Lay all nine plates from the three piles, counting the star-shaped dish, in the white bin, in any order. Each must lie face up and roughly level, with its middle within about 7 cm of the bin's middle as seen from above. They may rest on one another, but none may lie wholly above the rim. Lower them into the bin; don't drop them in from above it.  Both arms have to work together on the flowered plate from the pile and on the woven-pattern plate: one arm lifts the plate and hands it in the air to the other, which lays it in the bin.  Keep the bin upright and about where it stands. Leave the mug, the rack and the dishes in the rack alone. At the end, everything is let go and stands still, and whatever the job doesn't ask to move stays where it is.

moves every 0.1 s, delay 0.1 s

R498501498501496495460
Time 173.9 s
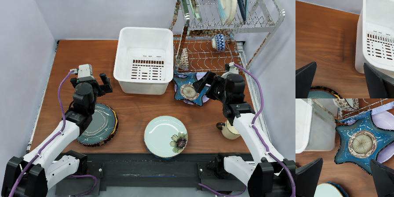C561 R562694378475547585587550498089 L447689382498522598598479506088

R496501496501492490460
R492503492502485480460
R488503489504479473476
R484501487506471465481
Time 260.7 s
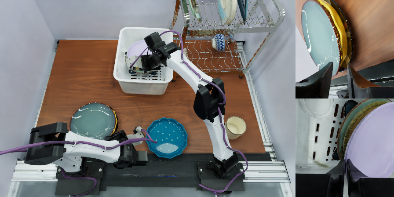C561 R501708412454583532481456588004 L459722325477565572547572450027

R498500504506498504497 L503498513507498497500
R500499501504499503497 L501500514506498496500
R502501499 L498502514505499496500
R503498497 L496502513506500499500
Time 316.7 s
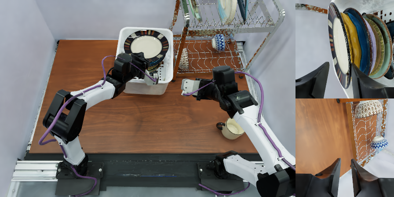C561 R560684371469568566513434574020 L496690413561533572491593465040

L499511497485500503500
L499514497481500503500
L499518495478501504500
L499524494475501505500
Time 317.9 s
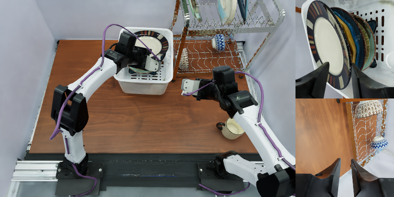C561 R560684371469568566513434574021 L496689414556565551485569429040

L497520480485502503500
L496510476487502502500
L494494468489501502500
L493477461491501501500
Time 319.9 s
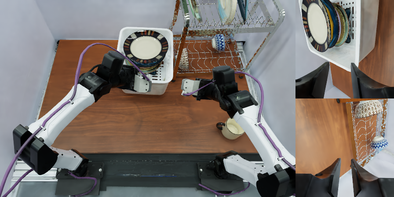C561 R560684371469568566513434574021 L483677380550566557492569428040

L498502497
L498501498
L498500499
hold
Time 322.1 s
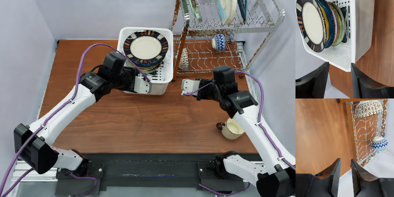C561 R560684371469568566513434574021 L483679379549568555491567426040

hold
hold
hold
hold
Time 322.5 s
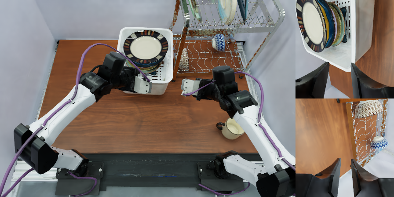C561 R560684371469568566513434574021 L483679379549568555491567426040

done
